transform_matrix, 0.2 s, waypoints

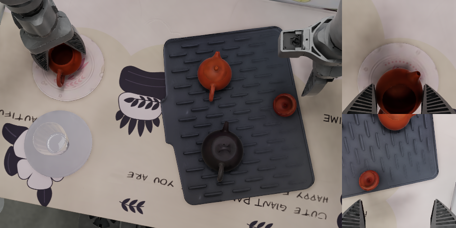R 451 -243 127, 14 -2 -99, 98 14 14, 119. L 401 301 47, -7 -5 -100, 59 -81 0, 84. Base. Camera 91 -9 1035, 22 4 -98, 17 -98 0
right matrix: -0.137 0.981 0.140 0.451 0.990 0.142 -0.023 -0.243 -0.042 0.135 -0.990 0.127; gripper: 0.119
left matrix: 0.804 0.591 -0.069 0.401 0.589 -0.806 -0.052 0.301 -0.086 0.001 -0.996 0.047; gripper: 0.084
base: 0.000 0.000 0.000

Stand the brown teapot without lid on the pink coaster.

right matrix: -0.138 0.980 0.140 0.451 0.990 0.143 -0.022 -0.243 -0.041 0.136 -0.990 0.128
left matrix: 0.804 0.591 -0.069 0.401 0.589 -0.806 -0.052 0.301 -0.086 0.001 -0.996 0.043; gripper: 0.079
